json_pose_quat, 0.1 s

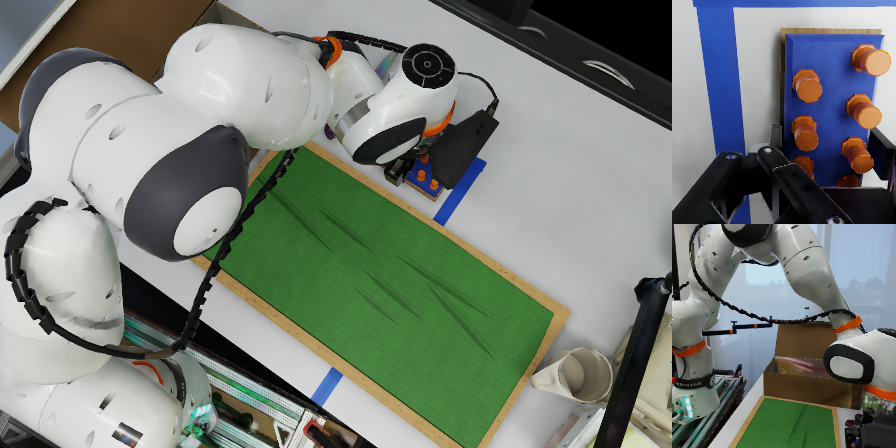R 545 -187 17, 0 0 -100, -99 16 -1, 62. Camera 142 -297 1051, 22 17 -96, 45 -89 -5
{"arm": {"position": [0.545, -0.187, 0.017], "rotation": [0.000, -0.647, 0.763, -0.003], "gripper": 0.062}}

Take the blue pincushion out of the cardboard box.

{"arm": {"position": [0.543, -0.188, 0.014], "rotation": [-0.001, -0.647, 0.762, -0.002], "gripper": 0.021}}
